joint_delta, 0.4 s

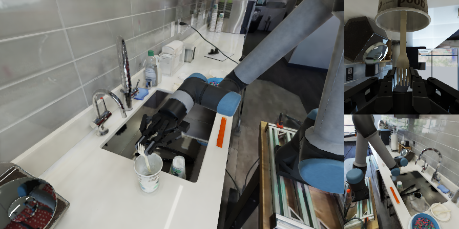R joints -190 -74 134 -153 -15 -269, 470 297 197, 17 95 -26, -98 18 0, 22. Camera 306 551 532, 28 -74 -61, -92 -39 5

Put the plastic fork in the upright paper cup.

R503591513391500510478
